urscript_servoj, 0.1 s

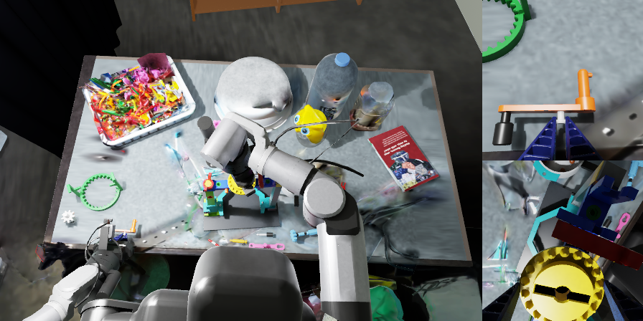R joints -104 -22 79 -59 -90 90 30, 436 -15 287, 8 -20 -98, -85 -52 3, 82. L joints 15 62 -32 -104 -26 22 2, 299 375 52, 72 -3 -70, -1 -100 3, 11. Camera 39 -12 1326, 40 0 -91, 5 -100 2
servoj([-1.8141, -0.3801, 1.3839, -1.0367, -1.5710, 1.5715, 0.5252]) # right
rq_move(52) # right
servoj([0.2633, 1.0799, -0.5596, -1.8144, -0.4567, 0.3795, 0.0263]) # left
rq_move(228) # left

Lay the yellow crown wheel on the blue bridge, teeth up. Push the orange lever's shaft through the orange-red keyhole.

servoj([-1.8042, -0.3999, 1.3918, -1.0771, -1.5574, 1.5569, 0.5471]) # right
rq_move(90) # right
rq_move(255) # left
